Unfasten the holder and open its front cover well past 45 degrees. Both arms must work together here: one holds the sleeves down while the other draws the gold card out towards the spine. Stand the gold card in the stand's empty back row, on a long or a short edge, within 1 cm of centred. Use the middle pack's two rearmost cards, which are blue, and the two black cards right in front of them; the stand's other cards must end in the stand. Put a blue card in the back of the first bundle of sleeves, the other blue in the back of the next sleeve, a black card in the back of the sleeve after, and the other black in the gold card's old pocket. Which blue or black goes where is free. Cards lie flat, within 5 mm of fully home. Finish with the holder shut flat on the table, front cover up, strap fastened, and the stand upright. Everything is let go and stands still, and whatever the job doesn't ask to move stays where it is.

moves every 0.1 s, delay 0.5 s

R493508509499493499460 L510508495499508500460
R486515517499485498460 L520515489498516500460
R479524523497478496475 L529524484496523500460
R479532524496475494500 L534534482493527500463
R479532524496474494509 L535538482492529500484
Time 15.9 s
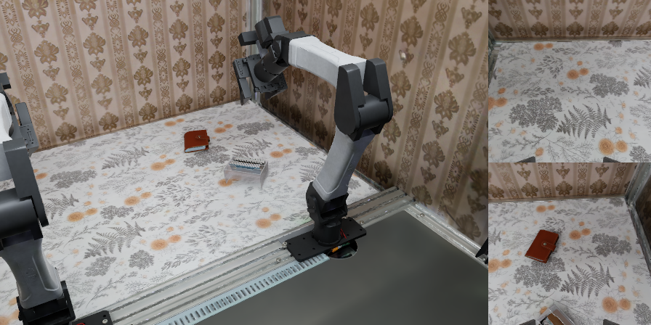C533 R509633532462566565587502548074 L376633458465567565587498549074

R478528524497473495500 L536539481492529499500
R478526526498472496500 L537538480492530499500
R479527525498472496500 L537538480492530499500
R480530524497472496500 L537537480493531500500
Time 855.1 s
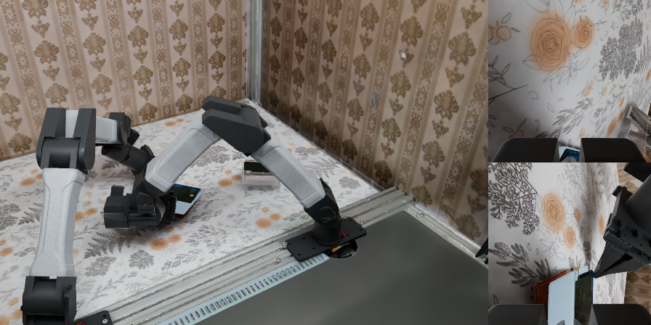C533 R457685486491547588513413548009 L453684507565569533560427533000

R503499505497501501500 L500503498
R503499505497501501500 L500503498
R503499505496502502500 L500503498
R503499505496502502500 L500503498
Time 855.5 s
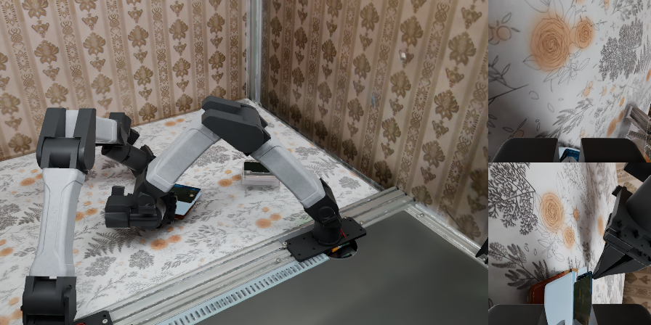C533 R457685488491546588512412547009 L453684507565569533560427533000

R503499505495501502500 L500504498
R502499504495501502500 L500503498
R502499502495501502500 L500503498
R502499501495501503500 L500503498
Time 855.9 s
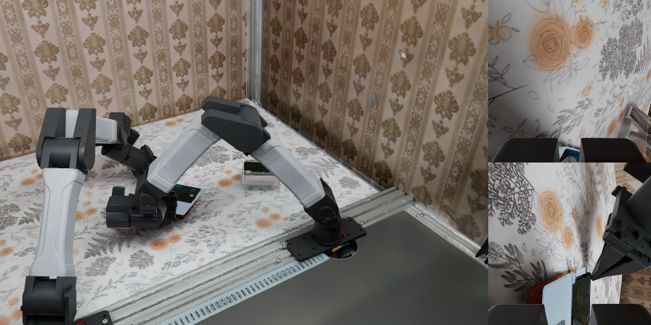C533 R458685488491545589511412545009 L453684507565569533560427533000

R501499500495501503500 L500503498
R501499499495501503500 L500503498
R501499499495501503500 L500503498
R501499499495501502500 L500503499
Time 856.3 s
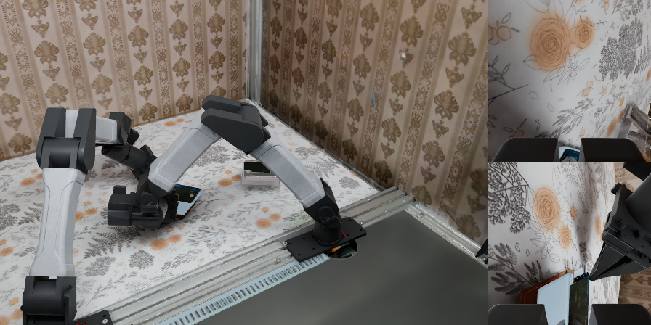C533 R458685490491544589511411545009 L453684507565569533560427533000

R500499498497500502500 L500503498
R499499498 L500503498
R499499498 L500504498
R498499498 L500503499
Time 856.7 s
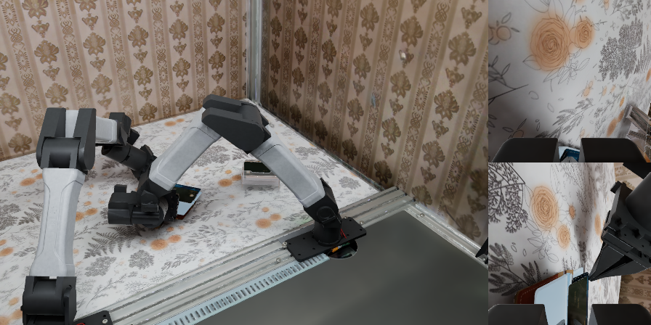C533 R459685491492545589511412546009 L453684507565569533560427533000

R498499498 L500503498
R498499498 L500503498
R498499499 L500503498
R498499499 L500503498
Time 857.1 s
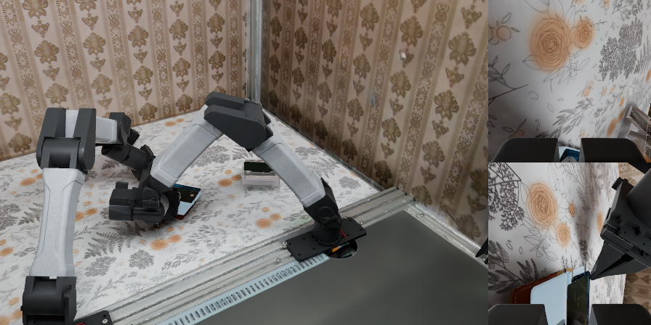C533 R459685491492548588512413548009 L453684507565569533560427533000

R499499499 L500504498
R498498499 L500503498
R498497498 L500503498
R498496498 L500503499
R498495499 L500504498
R499494499500500500495 L500503498
R499494499500500500495 L500504498
R498492499 L499504498
R498492499 L500504498
R497492499 L499504498
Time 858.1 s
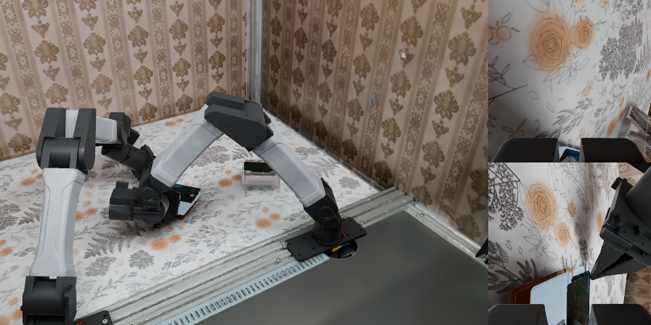C533 R459685491492548587513414549009 L453684507565569533560427533000

R497491500 L500504498
R497491500 L500504498
R497492500 L499504498
R497492500 L499504498
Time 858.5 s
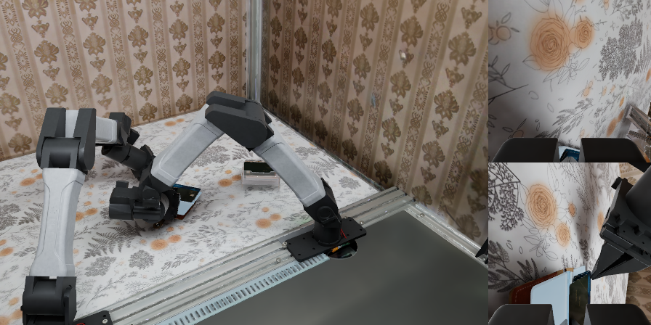C533 R459685490491549587514414549004 L453684507565569533560427533000

R497492500 L500504498
R497492500 L499504498
R497492500 L499504498
R497493501 L499504498
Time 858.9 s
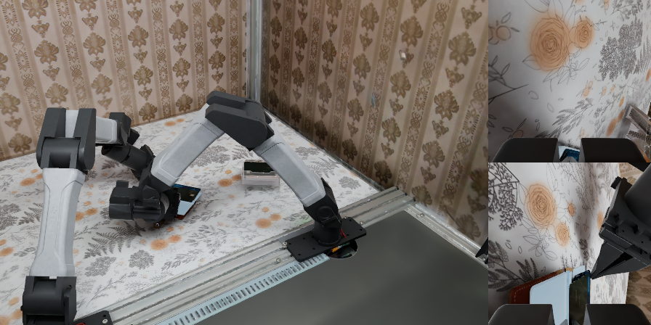C533 R459685490492549587514414550003 L453684507565569533560427533000

R497494501 L499504498
R497494501 L499504498
R497494501 L499504498
R497495501 L499504498
R497495501 L499504499
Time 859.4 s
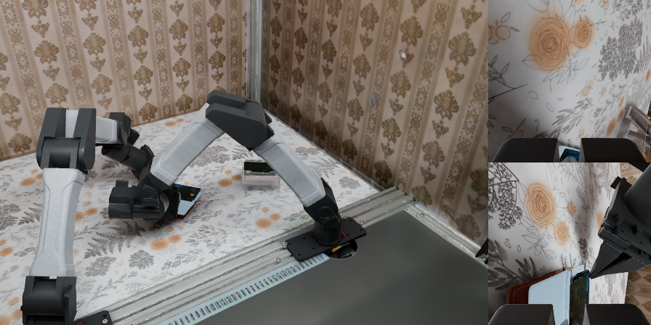C533 R459684490492549587513414550003 L453684507565568533560427533000

R497495501 L499504498
R498495501 L499504499
R498495501 L499504498
R498495501 L499504498
R498496501 L499504498
R499496501 L499504498
R499496501 L499504498
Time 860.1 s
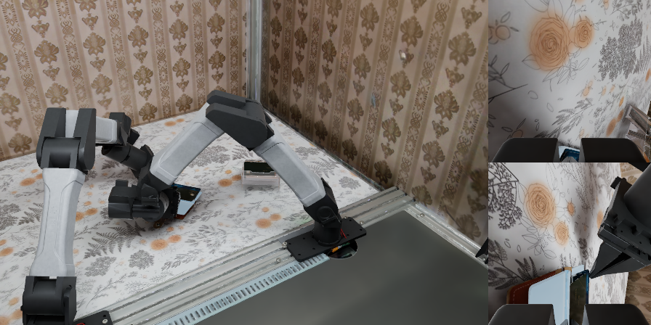C533 R459684490492550587513414550003 L453684507565568533560427533000

R499496501 L499504498
R499496501 L499504498
R499496501 L499504498
R499497501 L499504498
R499497501 L499504498
R499497501 L499504498
R499498501 L499504498
R499498501 L499505498
L499505498
L499505498
L499505498
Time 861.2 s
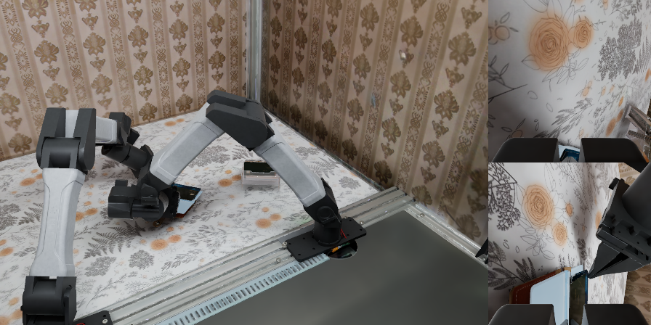C533 R459684490492549587513414550003 L453684507565568533560427533000

L499505498
L499505498
L499505498
L499505498
